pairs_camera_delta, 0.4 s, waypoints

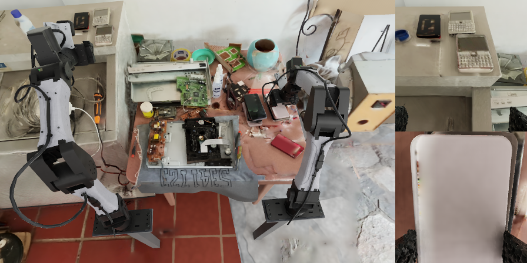R 363 -124 1067, -6 32 94, 99 -13 11, 66. L -397 -283 790, -5 -60 80, 100 -7 1, 81. Camera 895, -2 -53 -85

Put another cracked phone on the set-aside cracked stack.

R: position x=+4 y=-5 z=+5 rotation rx=+1.0 ry=+2.6 rz=+0.5 grip=-13 | L: position x=+0 y=+0 z=+0 rotation rx=+0.0 ry=-0.1 rz=+0.0 grip=+1
